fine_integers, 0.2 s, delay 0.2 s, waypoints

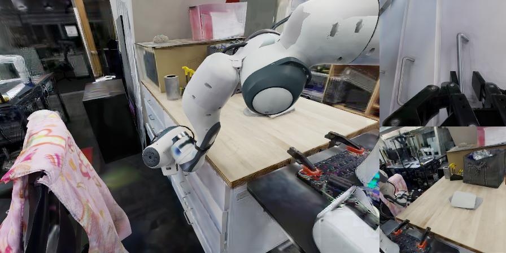R 633 321 65, 66 -54 -53, 0 -70 71, 26. Camera -109 564 629, 81 -33 -48, -41 -91 -7
63279,32148,6466,22281,3444,8361,2601

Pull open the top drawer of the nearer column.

63834,31856,5665,22453,3375,7856,2586
